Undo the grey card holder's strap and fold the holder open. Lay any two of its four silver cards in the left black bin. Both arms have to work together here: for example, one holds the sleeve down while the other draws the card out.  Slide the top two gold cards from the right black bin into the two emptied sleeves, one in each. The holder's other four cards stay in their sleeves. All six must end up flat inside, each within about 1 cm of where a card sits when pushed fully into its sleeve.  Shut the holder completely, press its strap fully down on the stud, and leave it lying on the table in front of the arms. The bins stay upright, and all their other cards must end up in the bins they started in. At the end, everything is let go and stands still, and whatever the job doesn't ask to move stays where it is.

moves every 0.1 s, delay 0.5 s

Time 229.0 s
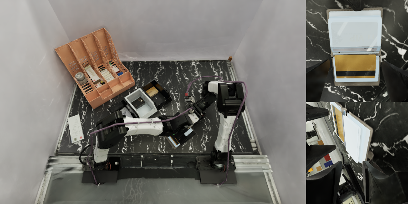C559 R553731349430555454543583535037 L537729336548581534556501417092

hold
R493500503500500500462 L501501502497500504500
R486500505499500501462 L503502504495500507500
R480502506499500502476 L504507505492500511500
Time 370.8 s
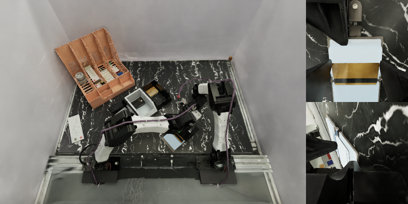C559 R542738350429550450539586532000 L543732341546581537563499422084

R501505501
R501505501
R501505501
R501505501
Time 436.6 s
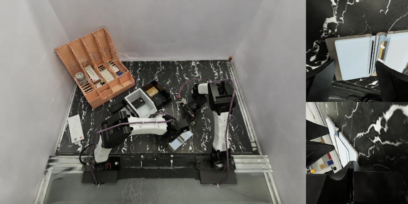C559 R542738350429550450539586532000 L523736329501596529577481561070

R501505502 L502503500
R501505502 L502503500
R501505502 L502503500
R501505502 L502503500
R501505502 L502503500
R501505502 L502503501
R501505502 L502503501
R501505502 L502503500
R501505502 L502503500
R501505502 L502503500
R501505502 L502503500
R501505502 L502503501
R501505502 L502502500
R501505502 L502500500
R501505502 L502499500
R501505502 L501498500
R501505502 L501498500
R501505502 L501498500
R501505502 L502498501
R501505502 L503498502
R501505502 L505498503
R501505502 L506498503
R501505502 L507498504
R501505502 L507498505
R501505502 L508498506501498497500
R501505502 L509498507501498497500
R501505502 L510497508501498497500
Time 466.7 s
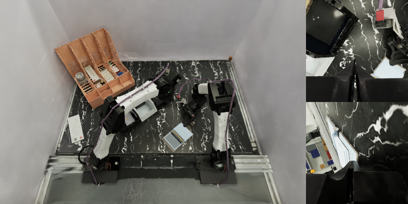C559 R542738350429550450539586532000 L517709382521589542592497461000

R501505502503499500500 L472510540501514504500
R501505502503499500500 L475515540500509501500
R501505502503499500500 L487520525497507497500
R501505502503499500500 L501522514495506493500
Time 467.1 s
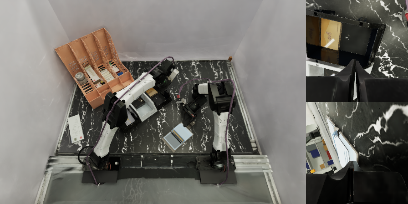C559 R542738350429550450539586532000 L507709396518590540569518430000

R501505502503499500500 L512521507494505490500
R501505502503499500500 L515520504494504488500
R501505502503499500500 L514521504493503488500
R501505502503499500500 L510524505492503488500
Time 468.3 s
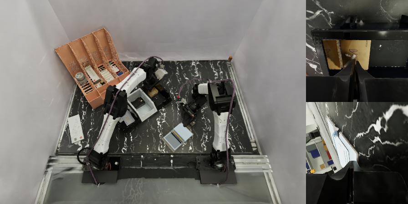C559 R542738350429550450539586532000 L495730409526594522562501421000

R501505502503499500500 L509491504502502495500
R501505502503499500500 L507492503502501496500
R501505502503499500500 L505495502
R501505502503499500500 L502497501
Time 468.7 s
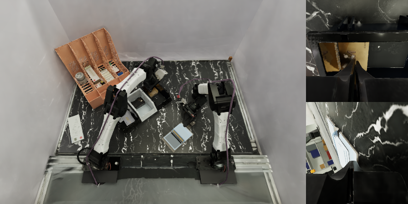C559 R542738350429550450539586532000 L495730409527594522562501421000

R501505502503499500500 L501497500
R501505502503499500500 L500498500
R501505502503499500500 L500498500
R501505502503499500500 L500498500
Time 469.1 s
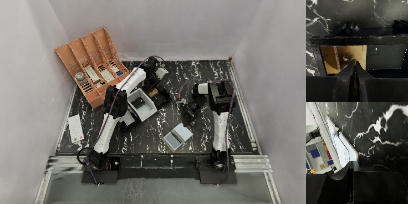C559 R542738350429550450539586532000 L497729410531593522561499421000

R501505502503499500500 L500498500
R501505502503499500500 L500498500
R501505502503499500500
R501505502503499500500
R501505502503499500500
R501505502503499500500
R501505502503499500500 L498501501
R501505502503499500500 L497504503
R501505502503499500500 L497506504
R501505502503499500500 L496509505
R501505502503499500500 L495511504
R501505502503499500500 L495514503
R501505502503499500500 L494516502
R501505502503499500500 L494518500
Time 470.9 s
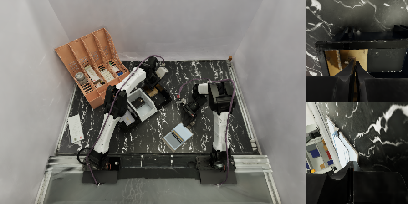C559 R542738350429550450539586532000 L498728412532591525561500421000

R501505502503499500500 L494518495497500502500
R501505502503499500500 L495516494497500502500
R501505502503499500500 L497514493497500502500
R501505502503499500500 L499511492498500502500
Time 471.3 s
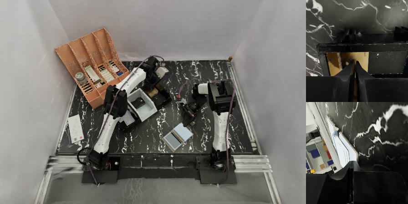C559 R542738350429550450539586532000 L498729412533591525561500421000

R501505502503499500500 L499511491498500502500
R501505502503499500500 L500510490498500502500
R501505502503499500500 L500506491
R501505502503499500500 L502502492
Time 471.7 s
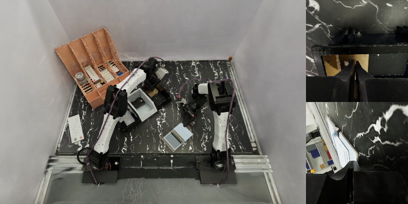C559 R542738350429550450539586532000 L498731412532591525561500421000

R501505502503499500500 L501501492
R501505502503499500500 L500500492
R501505502503499500500 L499500492
R501505502503499500500 L499500492
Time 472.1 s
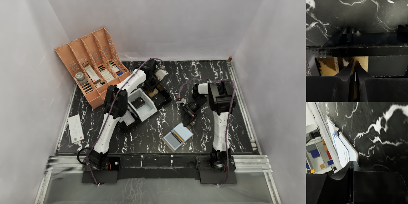C559 R542738350429550450539586532000 L498733411531592523561499420000

R501505502503499500500 L499500492
R501505502503499500500 L499499492
R501505502503499500500 L498499492
R501505502503499500500 L498498492
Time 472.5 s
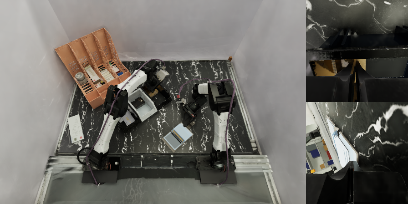C559 R542738350429550450539586532000 L499733410532592523560500420000

R501505502503499500500 L498498493
R501505502503499500500 L498498493
R501505502503499500500 L497498493
R501505502503499500500 L497497493
R501505502503499500500 L497497493
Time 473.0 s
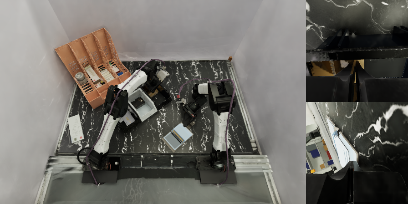C559 R542738350429550450539586532000 L499733410532592523559500420000

R501505502503499500500 L497496493
R501505502503499500500 L497494495
R501505502503499500500 L498491497
R501505502503499500500 L496490499
R501505502503499500500 L495488500
R501505502503499500500 L495484502
R501505502503499500500 L495482505
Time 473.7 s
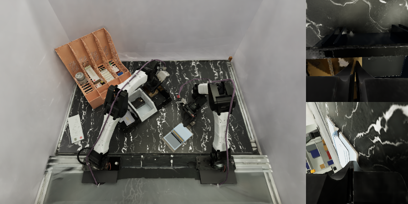C559 R542738350429550450539586531000 L500733409531592523560500420000

R501505502503499500500 L496487503
R501505502503499500500 L495493501
R501505502503499500500 L494500499
R501505502503499500500 L494501499
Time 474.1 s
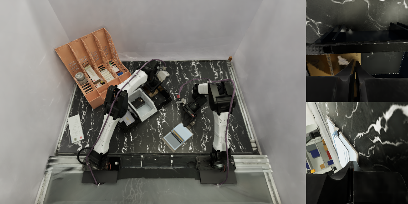C559 R542738350429550450539586531000 L499730409531592523560500420000

R501505502503499500500 L494501500
R501505502503499500500 L495500500
R501505502503499500500 L496500501
R501505502503499500500 L496500502
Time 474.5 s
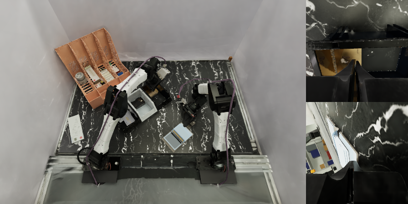C559 R542738350429550450539586531000 L500728409532592524560500420000

R501505502503499500500 L497501503
R501505502503499500500 L497503502
R501505502503499500500 L499503501
R501505502503499500500 L500503500
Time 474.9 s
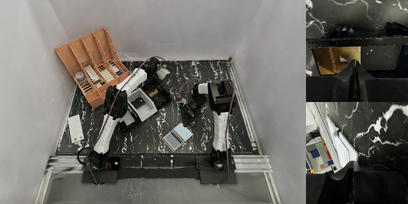C559 R542738350429550450539586531000 L499727408531592523560500420000

R501505502503499500500 L501504499
R501505502503499500500 L501504499
R501505502503499500500 L501504499
R501505502503499500500 L501504499
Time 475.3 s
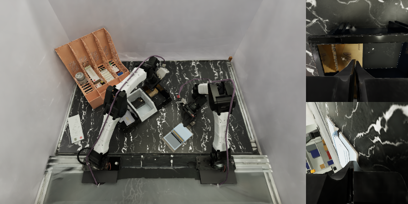C559 R542738350429550450539586531000 L498727409531592523561500421000

R501505502503499500500 L499508502
R501505502503499500500 L497511504
R501505502503499500500 L496514506
R501505502503499500500 L495516508
R501505502503499500500 L495517508
R501505502503499500500 L497516507
R501505502503499500500 L499514506
R501505502503499500500 L501513504
R501505502503499500500 L501514503
R501505502503499500500 L500516501
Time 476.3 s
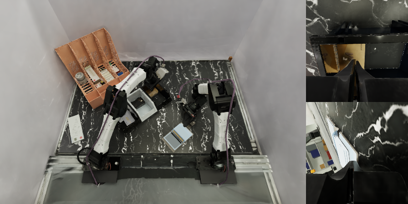C559 R542738350429550450539586531000 L497729410530593523561500421000

R501505502503499500500 L500516500
R501505502503499500500 L499517499
R501505502503499500500 L499516499
R501505502503499500500 L499514500
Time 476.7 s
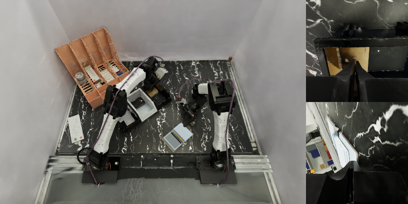C559 R542738350429550450539586531000 L497729411531592524561500421000

R501505502503499500500 L500512500
R501505502503499500500 L500512500
R501505502503499500500 L500512500
R501505502503499500500 L500511500
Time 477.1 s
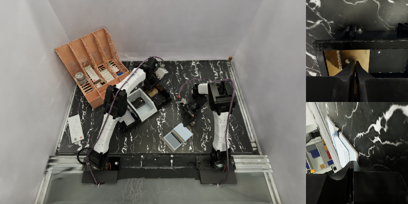C559 R542738350429550450539586531000 L497731411530592524561500421000

R501505502503499500500 L499509499
R501505502503499500500 L500505499
R501505502503499500500
R501505502503499500500
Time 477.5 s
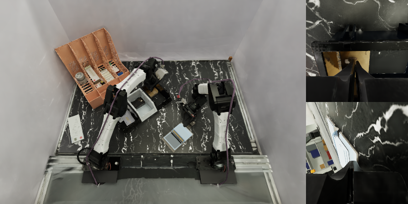C559 R542738350429550450539586531000 L497731412531592524561501421000

R501505502503499500500
R501505502503499500500
R501505502503499500500
R501505502503499500500
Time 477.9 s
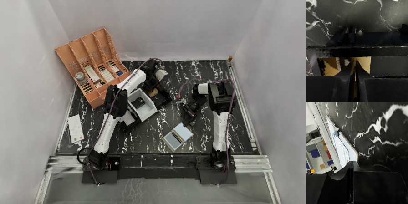C559 R542738350429550450539586531000 L497734412531592523561500421000

R501505502503499500500
R501505502503499500500 L501501498
R501505502503499500500 L502501497
R501505502503499500500 L503501496
R501505502503499500500 L503501494
R501505502503499500500 L505501493
R501505502503499500500 L505501492
R501505502503499500500 L506501491
R501505502503499500500 L504501492
R501505502503499500500 L504501492
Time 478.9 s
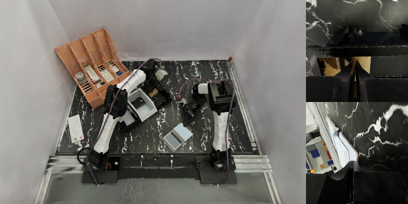C559 R542738350429550450539586531000 L497734412531592524561500421000

R501505502503499500500 L504501492
R501505502503499500500 L504501492
R501505502503499500500 L504501492
R501505502503499500500 L504501493
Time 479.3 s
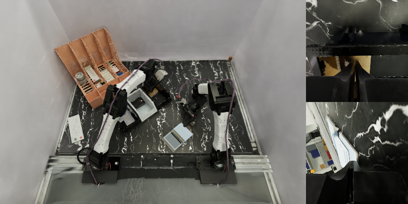C559 R542738350429550450539586531000 L497734412531592525561500421000

R501505502503499500500 L503501493
R501505502503499500500 L503501493
R501505502503499500500 L503501493
R501505502503499500500 L501501494
R501505502503499500500 L501501494
R501505502503499500500 L501501494
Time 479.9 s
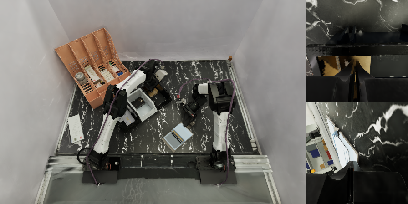C559 R542738350429550450539586531000 L497734411531592525561502420000

R501505502503499500500 L500501495
R501505502503499500500 L500501495
R501505502503499500500 L499501496
R501505502503499500500 L499501496
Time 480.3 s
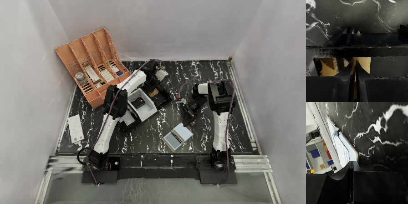C559 R542738350429550450539586531000 L498734411531592525561502420000

R501505502503499500500 L499501496
R501505502503499500500 L499501496
R501505502503499500500 L499501496
R501505502503499500500 L499501497
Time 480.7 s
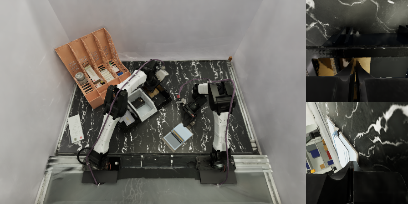C559 R542738350429550450539586531000 L498734410531592524561501421000

R501505502503499500500 L499501497
R501505502503499500500 L499501498
R501505502503499500500 L499500498
R501505502503499500500 L499500498
R501505502503499500500
R501505502503499500500
R501505502503499500500
R501505502503499500500
R501505502503499500500
R501505502503499500500 L499500500
R501505502503499500500 L500500499
R501505502503499500500 L501500498
R501505502503499500500 L502500497
R501505502503499500500 L502499498
R501505502503499500500 L502499498
R501505502503499500500 L503499499
R501505502503499500500 L503499499
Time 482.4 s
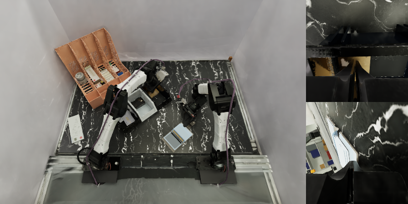C559 R542738350429550450539586531000 L498734410531592524561500420000

R501505502503499500500 L503499500
R501505502503499500500 L503499501
R501505502503499500500 L502499502
R501505502503499500500 L501499503
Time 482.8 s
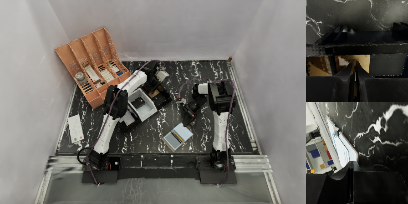C559 R542738350429550450539586531000 L499734408531592523560499420000

R501505502503499500500 L501499503
R501505502503499500500 L501499503
R501505502503499500500 L501499503
R501505502503499500500 L501499504
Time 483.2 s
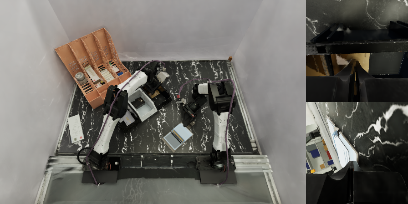C559 R542738350429550450539586531000 L499734407531593522560499420000

R501505502503499500500 L501499505
R501505502503499500500 L501499505
R501505502503499500500 L501499505
R501505502503499500500 L501499505
R501505502503499500500 L501499505
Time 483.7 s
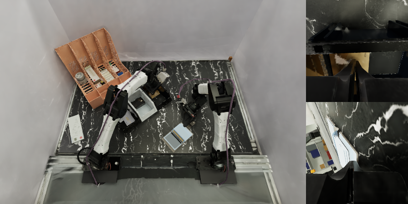C559 R542738350429550450539586531000 L499734406531593522560499420000

R501505502503499500500 L501499505
R501505502503499500500 L501499505
R501505502503499500500 L500496503
R501505502503499500500 L500493501
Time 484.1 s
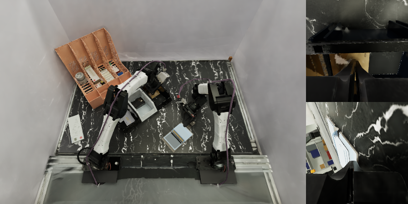C559 R542738350429550450539586531000 L499734406530593522561499421000

R501505502503499500500 L501493502503500501540
R501505502503499500500 L501493502505500502540
R501505502503499500500 L502493502507500504540
R501505502503499500500 L502493503508500504529
R501505502503499500500 L501493503507500503525
R501505502503499500500 L500492504505500502514
R501505502503499500500 L497491508505499500500
R501505502503499500500 L498490508504499499500
R501505502503499500500 L498490508504499499500
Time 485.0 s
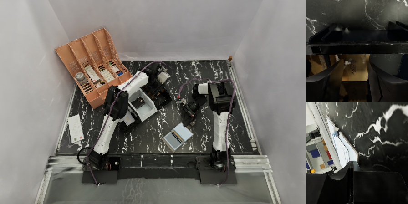C559 R542738350429550450539586531000 L500734406527593525560504420052

R501505502503499500500 L498490507503500499500
R501505502503499500500 L498490506503500498500
R501505502503499500500 L499491506503500498500
R501505502503499500500 L499491506503500498500
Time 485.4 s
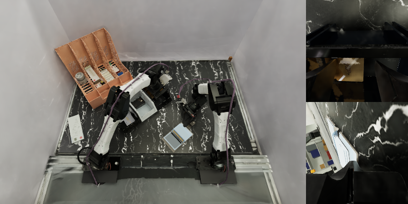C559 R542738350429550450539586531000 L501734405525593526559507420066

R501505502503499500500 L499491505
R501505502503499500500 L500492503
R501505502503499500500 L501492501
R501505502503499500500 L503493501
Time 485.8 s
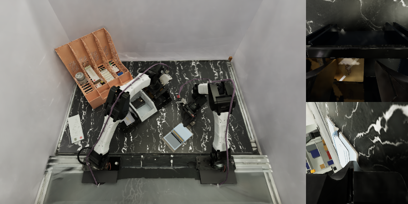C559 R542738350429550450539586531000 L501734405525593527560507420066

R501505502503499500500 L503496500
R501505502503499500500 L502499500
R501505502503499500500 L502501500
R501505502503499500500 L502501500
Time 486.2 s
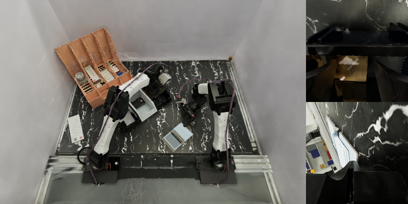C559 R542738350429550450539586531000 L500733407525592529561508421066

R501505502503499500500 L502500500
R501505502503499500500
R501505502503499500500 L502500499
R501505502503499500500
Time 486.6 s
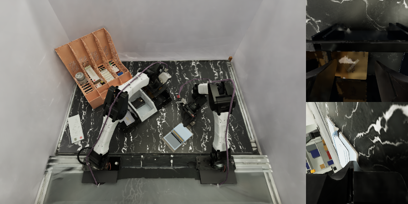C559 R542738350429550450539586531000 L500732407526592529560508421066

R501505502503499500500
R501505502503499500500 L501502501
R501505502503499500500 L500503502
R501505502503499500500 L499505503
R501505502503499500500 L499506504
R501505502503499500500 L499507503
R501505502503499500500 L499508502
R501505502503499500500 L498510502
R501505502503499500500 L498511501
R501505502503499500500 L498513501
R501505502503499500500 L497515500
R501505502503499500500 L496515499497499501500
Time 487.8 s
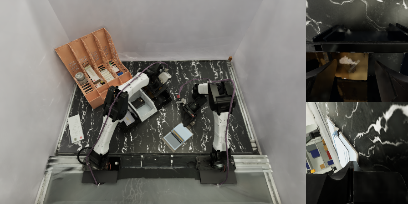C559 R542738350429550450539586531000 L500732407527592530560509420066

R501505502503499500500 L496515498497499502500
R501505502503499500500 L496515497497499502500
R501505502503499500500 L495515498497499502500
R501505502503499500500 L495515498497499502500
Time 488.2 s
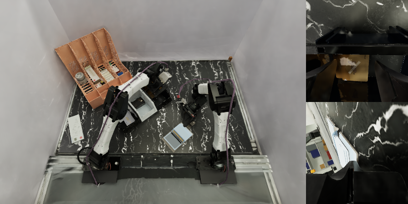C559 R542738350429550450539586531000 L501731408527591531560509420066

R501505502503499500500 L496515498497499502500
R501505502503499500500 L496515498497499502500
R501505502503499500500 L496514498497499502500
R501505502503499500500 L496511498497499501500
R501505502503499500500 L497506499
R501505502503499500500 L497503499
R501505502503499500500 L497502499
